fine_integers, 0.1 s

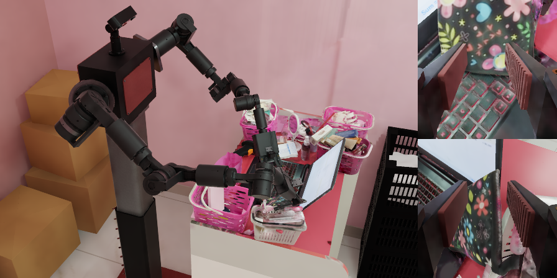R 735 -145 180, 25 61 -75, 54 -73 -41, 39. L 620 -6 95, 40 -51 -76, -78 -62 0, 38. Camera 869 -1471 1321, -29 77 -56, 94 35 0
73480,-14525,17965,-24259,-6264,-5658,3921,62037,-637,9486,24311,-11663,8864,3792

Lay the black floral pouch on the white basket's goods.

73464,-14532,17947,-24270,-6265,-5661,3990,63178,-2237,6636,24307,-11658,8807,3964
